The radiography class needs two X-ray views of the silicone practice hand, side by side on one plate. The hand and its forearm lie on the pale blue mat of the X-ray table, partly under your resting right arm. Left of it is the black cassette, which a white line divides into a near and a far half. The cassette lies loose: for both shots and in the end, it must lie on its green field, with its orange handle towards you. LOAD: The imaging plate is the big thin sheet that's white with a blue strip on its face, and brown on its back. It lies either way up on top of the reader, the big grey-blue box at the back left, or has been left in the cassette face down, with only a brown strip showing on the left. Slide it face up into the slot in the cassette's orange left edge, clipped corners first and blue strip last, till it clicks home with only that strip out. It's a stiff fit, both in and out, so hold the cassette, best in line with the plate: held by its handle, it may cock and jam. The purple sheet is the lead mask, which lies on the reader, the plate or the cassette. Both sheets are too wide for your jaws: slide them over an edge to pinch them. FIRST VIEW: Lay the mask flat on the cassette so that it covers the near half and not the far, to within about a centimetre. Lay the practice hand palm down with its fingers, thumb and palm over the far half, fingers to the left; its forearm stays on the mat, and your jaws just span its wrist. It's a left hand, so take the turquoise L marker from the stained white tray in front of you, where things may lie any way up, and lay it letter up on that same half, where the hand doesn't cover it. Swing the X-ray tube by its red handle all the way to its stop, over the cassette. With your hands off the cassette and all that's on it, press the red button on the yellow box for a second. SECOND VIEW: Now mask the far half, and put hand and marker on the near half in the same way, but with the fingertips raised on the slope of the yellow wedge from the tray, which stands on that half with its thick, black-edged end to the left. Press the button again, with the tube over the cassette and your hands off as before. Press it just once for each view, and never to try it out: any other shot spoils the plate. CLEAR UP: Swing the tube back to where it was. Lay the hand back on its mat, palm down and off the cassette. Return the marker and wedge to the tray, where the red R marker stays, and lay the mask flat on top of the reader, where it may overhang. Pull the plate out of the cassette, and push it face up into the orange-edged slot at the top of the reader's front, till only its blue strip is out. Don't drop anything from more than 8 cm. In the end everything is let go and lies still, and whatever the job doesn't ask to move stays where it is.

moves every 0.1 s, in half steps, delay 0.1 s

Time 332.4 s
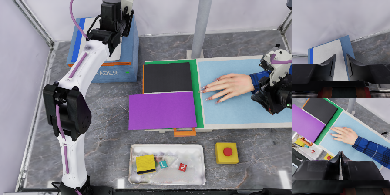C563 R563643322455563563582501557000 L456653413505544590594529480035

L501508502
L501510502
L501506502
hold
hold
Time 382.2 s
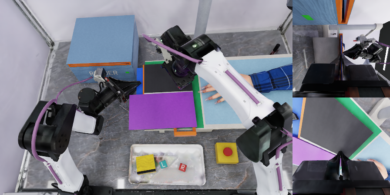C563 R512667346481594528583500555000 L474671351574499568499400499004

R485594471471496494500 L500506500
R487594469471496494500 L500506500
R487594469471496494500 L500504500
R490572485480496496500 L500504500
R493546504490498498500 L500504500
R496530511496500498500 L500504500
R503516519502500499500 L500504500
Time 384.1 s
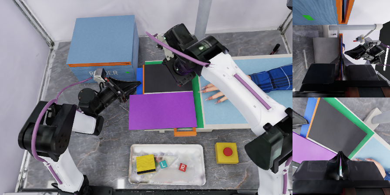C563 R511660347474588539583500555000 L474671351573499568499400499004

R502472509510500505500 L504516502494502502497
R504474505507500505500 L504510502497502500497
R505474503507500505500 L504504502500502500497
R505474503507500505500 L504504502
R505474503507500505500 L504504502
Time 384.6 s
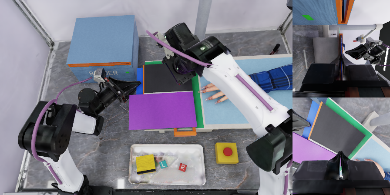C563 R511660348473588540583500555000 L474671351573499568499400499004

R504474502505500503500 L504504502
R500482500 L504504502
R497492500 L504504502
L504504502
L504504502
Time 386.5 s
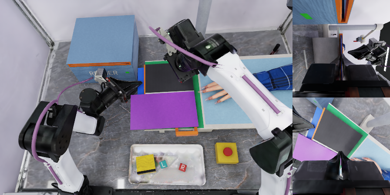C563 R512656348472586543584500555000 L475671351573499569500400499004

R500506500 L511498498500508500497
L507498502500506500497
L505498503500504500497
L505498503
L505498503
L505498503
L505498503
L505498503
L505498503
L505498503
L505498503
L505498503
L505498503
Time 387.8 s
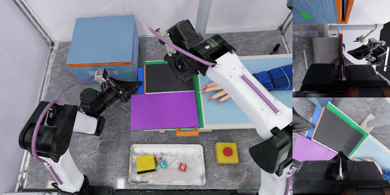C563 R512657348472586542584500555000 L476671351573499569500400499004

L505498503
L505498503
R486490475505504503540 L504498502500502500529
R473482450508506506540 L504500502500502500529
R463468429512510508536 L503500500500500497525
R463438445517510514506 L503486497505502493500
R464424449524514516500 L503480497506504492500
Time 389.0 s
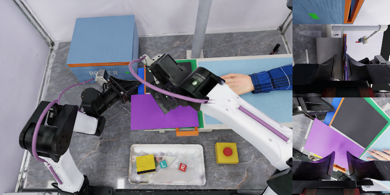C563 R500658325471585544583500555041 L476674352572504569503400502031

R469460440523518515500 L469478495508508493500
R473456450521514516500 L471478494508508493500
R471454451524514519500 L457478492508508493500
R477460451525518520500 L450478488508508493500
R478466440525518520500 L439480484508508493500
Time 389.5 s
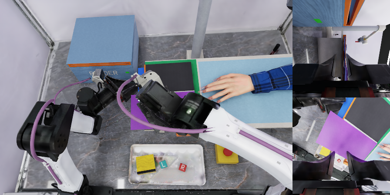C563 R495658312470581551584498554041 L470674352573503568503400502031

R478462450523516520500 L449480483508508493500
R482470455524518522500 L451478479508506493500
R490484458525522523500 L449478475509504495500
R494500447526524525500 L437480473506502495500
R490492458522522523500 L449476478507502496500
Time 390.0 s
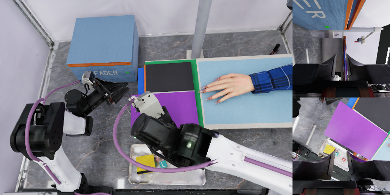C563 R492662297468575558585496552041 L459676350572504570502400504031

R493498474521524524500 L472468482510504497500
R499510490521528524500 L494464484512508495500
R510534487521530521500 L500464484513508497500
R505522488518524518500 L500464487513506497500
R499522490518524521500 L498466489512506495500
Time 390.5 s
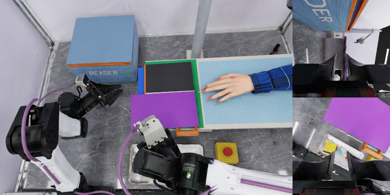C563 R493673288470571564588495547041 L456676349572504569502400504031

R499522496517524523500 L496468493510504497500
R505534496517524520500 L496476495507502496500
R505532493514522517500 L496486498
R499522498514520517500 L498496501
R497518503513518515500
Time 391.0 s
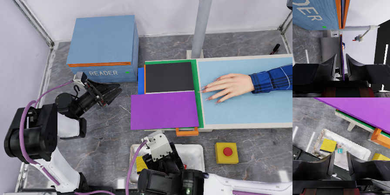C563 R495682285471566569591497541041 L455671348573498568500400497031

R498518504512518514500 L498506501
R500514506510516512500 L498506501
R499508508511514509500 L498506501
R501504507511512509500 L500506503
R501504507509512508500 L500506503
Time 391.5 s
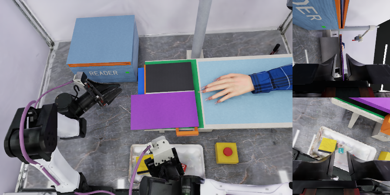C563 R495687283472565571593499537041 L455671348573498568500400498031

R502506506511512506500 L500506503
R502506506511512506500 L500506503
R504502507511512506500 L498504501
R502496509510510505500 L500504500
R500488513510510505500 L500504500
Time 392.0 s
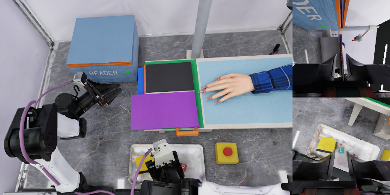C563 R495691282473564572593500536041 L455671348573498568500400498031

R499488511510510505500 L500504500
R499486511510510505500 L500504500
R499486511510508505500 L500504500
R499486511507508505500
R499488508505504503500
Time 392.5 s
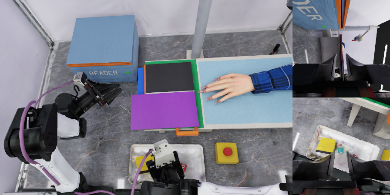C563 R496690283474562574594499533041 L455671348573499568500400498031

R497490505
R497492503
R496494501
R494494500
R496496498
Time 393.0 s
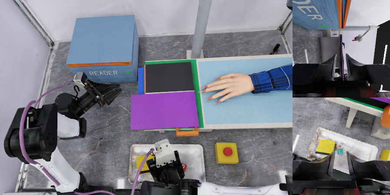C563 R496689284475560576595499532041 L455672348573499568500400499031

R496496498
R496496498
R496496498
R496496498
R496496498
R497498500
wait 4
R496512501500500503500
R489524502500498506500
R490536503
R498550504
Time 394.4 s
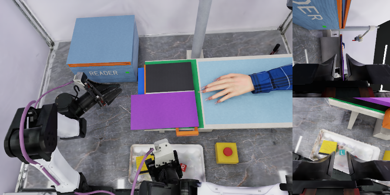C563 R492688284471558576595505532041 L455672348573499568500400499031

R510554502498498491500
R516556500498498489500
R516550500498498489500
R518550500498498489500
R523552499498498489500
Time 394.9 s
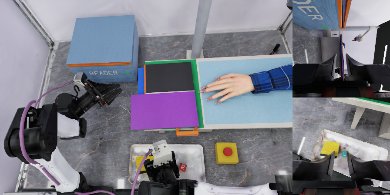C563 R491692284470558576594506532041 L455672348573499568500400499031

R526552499497498487500
R526552499497498487500
R523550499497498487500
R523544499497500487500
R526542499497500487500
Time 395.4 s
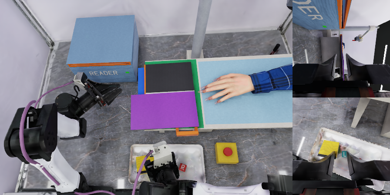C563 R491695284470557576594507533041 L455672348573499568500400499031

R528542499497500484500
R528542499497498484500
R530542498497500484500
R530540498497498484500
R530540498496498483500
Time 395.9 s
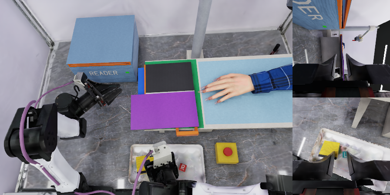C563 R490695285469556577594507532041 L455672348573499568500400499031

R530538495496498483500
R532538494494498481500
R530536492494498481500
R532536491494496481500
R530536492494496481500
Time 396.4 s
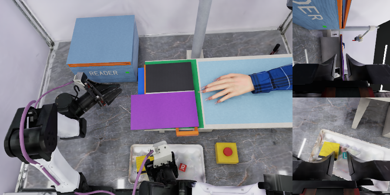C563 R490695285469556577594508532041 L455672348573499568500400499031

R526522493492496478500
R522510495492496475500
R513494497493496477500
R504480499494496481500
R509480498497496487500
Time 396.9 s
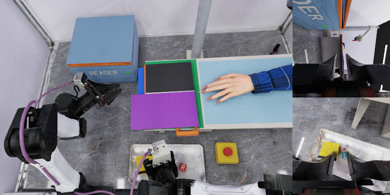C563 R491695285472559576595503532041 L455672348573499568500400499031

R513484497498498494500
R517486496
R523486493
R529488491
R529488491
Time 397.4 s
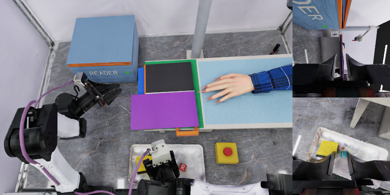C563 R493695285473560575594501533041 L455672348573499568500400499031

R522488492
R516490494
R505484496
R497478497
R496478498501500507500
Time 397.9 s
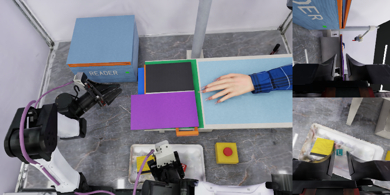C563 R496696284475561575594498533041 L455672348573499568500400499031

R493478498501500507500
R492486499501500507500
R490496501501500507500
R490508501
R487516500
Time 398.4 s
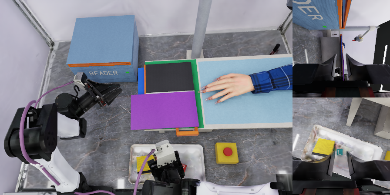C563 R496695284474561575594499533041 L455672348573499568500400499031

R486520502
R486524502
R487526500
R490528501
R490526501500500500500
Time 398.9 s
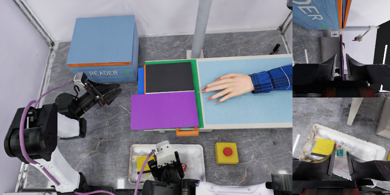C563 R496697284474561575594500533041 L455672348573499568500400499031

R491526502
R491522502
R491516502
R491512502
R491512502
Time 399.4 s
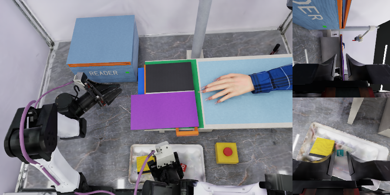C563 R495699284474561575594500533041 L455672348573499568500400499031

R493512501
R493512501
R496510501
R496506501
hold
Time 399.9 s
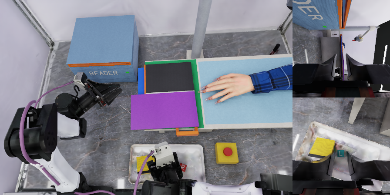C563 R495700284474561575594500533041 L455672348573499568500400499031

hold
hold
hold
R500500500500500500472
R500500500500500500472
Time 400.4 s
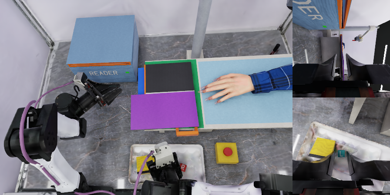C563 R494700284473560575594501533036 L455672348573499568500400499031

R500500500500500500478
R503500500502500499491
R503500500502500499491
R503500500500500500491
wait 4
R504456502500500497490
R505412503499500496490
R503370519498502491490
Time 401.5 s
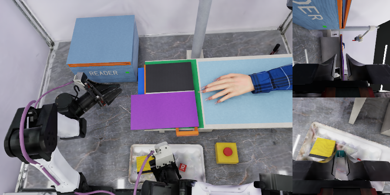C563 R496699284475561575594499533023 L455672348573499568500400499031

R489334530498504494490
R490328543498506491490
R505344546497504484490
R515358545497502481490
R515360545498500483490
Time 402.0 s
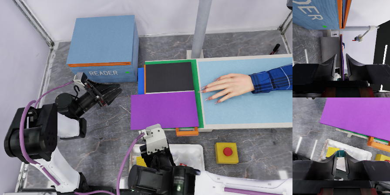C563 R490670292477561576596500529023 L455672348573499568500400499031

R508378567500500487490
R500396589498500489490
R501442599497500490490
R500472598495500488490
R496488588495496491490
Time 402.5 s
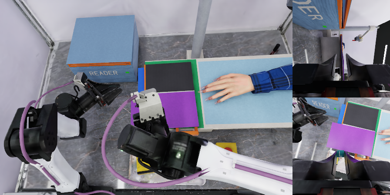C563 R490652311482562577597497524023 L455672348573499568500400499031

R489484557497494497490
R487480561498494501490
R485476568501494507490
R479472589502496509490
R483474575503498510490
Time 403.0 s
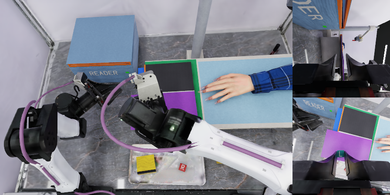C563 R490654322485565575597495525023 L455672348573499568500400499031

R480474575503496510490
R479472576506494510490
R477466593508494512490
R480466578508496512490
R484468580508494512490
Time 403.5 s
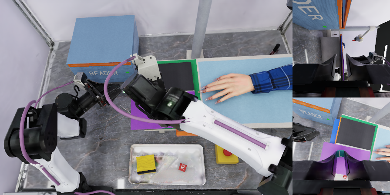C563 R490655337485565575597495523023 L455672348573499568500400499031

R478464579508492512490
R476460595512492514490
R478462579510494512490
R483470578509494511490
R480474581509492511490
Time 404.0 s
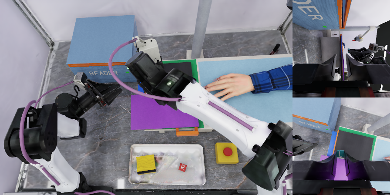C563 R489656350484564575597497524023 L455672348573499568500400499031

R478472588510490512490
R484482592510492512490
R485488584509494511490
R481482569510494512490
R479486549510494512490
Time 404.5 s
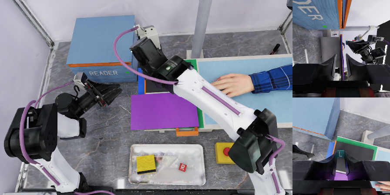C563 R488660364482563575597498525023 L455672348573499568500400499031

R482488531510494512490
R485488523512496511490
R489490518511498509490
R493486514508498506490
R493472514508498509490
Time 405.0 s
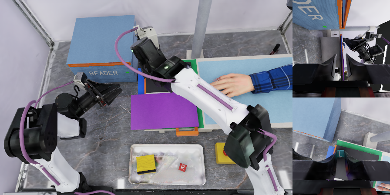C563 R487664366480563575596499527023 L455672348573499568500400499031

R492472515509498508490
R493480514508498509490
R493486514508498509490
R496492511507498508490
R499496508505498506490
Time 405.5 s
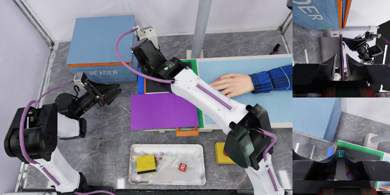C563 R486664367479561576596500527023 L455672348573499568500400499031

R501496504
R501494504
R501494504
R503496503
R503494503
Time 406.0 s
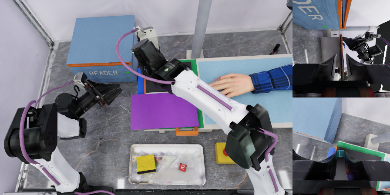C563 R486664367478560577596500527023 L455672348573499568500400499031

R503496503
R503496503
R503496503
R503496503
R503496503500498500540
R503496503500498500540
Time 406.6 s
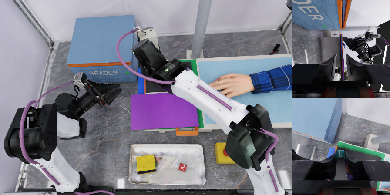C563 R486664367478560577596501527028 L455672348573499568500400499031

R503494503500498500540
R500490503501500502522
R498490501501500502518
R497490500501500502510
R497490500
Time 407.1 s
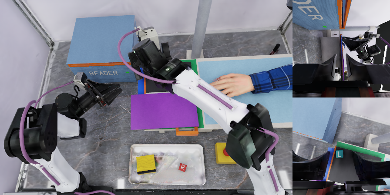C563 R487665367478560577596500528080 L455672348573499568500400499031

R497490500
R497490500
R497490500
R497490500
R502474496499500498500
R506458489495500497500
R503438492496496495500
R499436493496494495500
R521454485494478490500
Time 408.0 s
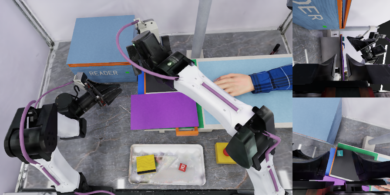C563 R487651368476557578596502528080 L455672348573499568500400499031

R544474478490462482500
R588498464488444474500
R621482454491436474500
R638460442497428479500
R631444438505424485500
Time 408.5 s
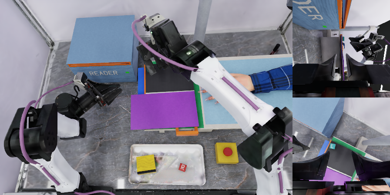C563 R503649364466567566586494551080 L455672348573499568500400499031

R622458430507420486500
R615484422504420486500
R614506418503420485500
R613514414501422486500
R612516406502422487500
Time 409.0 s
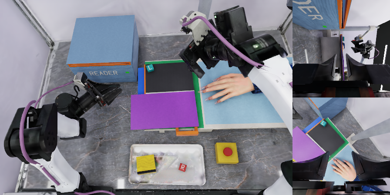C563 R531642355449568552560485579080 L455672348573499568500400499031

R609514403503424492500
R608520402505424493500
R605524402506426495500
R605538410507424496500
R603548417507424496500
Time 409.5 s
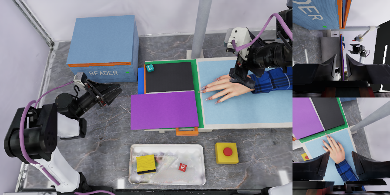C563 R558642344440570538528475593080 L455672348573499568500400499031

R595556445509430498500
R584564475507438499500
R542548490504452505500
R508528488501466507500
R479506479499478511500
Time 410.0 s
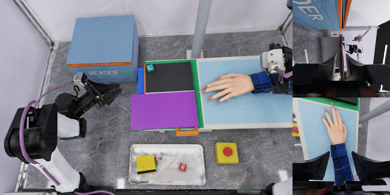C563 R578652341437573524499468595080 L455672348573499568500400499031

R472494479498488513500
R474496482493494514500
R477496483493496514500
R479496484492498512500
R485498489494498508500
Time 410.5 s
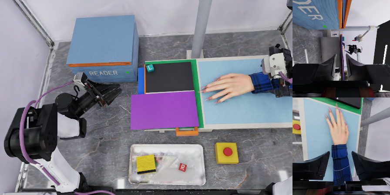C563 R576651339433571521495468595080 L455672348573499568500400499031

R490500495495500504500
R496502498
R500504503
R503504503
R503504503
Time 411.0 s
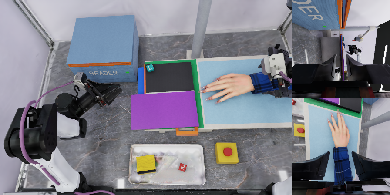C563 R575651339431570519495469595080 L455672348573499568500400499031

R503504503
R503504503
R503504503
R503504503
R503504503
R503504503
R503502503
R504502502
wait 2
R502518511502498499500
R501534520504496499500
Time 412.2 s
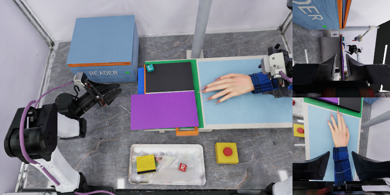C563 R575651340431570520495468595080 L455672348573499568500400499031

R501534520504496499500
R499544517
R499542514
R496540511
R497532508
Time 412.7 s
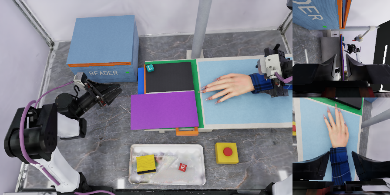C563 R575657343432570520494467594080 L455672348573499568500400499031

R498528504
R498526501
R498530501497498500500
R497530503
R497530503
